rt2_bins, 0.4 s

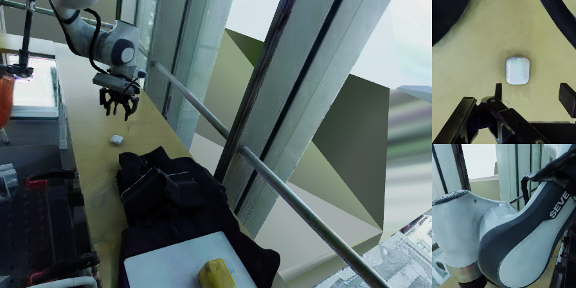R 524 475 127, -1 0 -100, -84 54 1, 68. Camera 305 -414 608, 56 67 -48, 82 -49 29

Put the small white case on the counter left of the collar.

0 128 128 128 128 128 128 58
